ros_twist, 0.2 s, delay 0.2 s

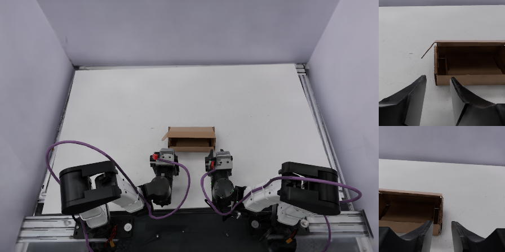R 222 -95 137, 100 0 0, 0 -100 5, 26. L 236 80 118, 100 -5 -1, -5 -100 2, 34. Camera -176 -4 969, 52 0 -85, -2 -100 -1

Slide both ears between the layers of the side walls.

right_twist: {linear: {x: 0.000, y: 0.000, z: 0.000}, angular: {x: 0.00, y: 0.00, z: 0.00}}
right_gripper: {position: 0.027}
left_twist: {linear: {x: 0.002, y: 0.005, z: 0.019}, angular: {x: 0.01, y: -0.02, z: -0.02}}
left_gripper: {position: 0.042}
